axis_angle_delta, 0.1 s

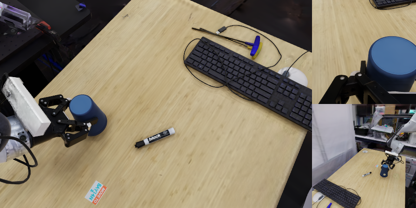R 488 19 100, 12 86 -50, 99 -15 -3, 70. Camera 819 -70 696, -31 33 -89, 75 66 -1

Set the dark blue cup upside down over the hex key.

position: 0.1 0.1 -0.8; rotation: -0.90 0.43 0.05 0.4; gripper: 2.9
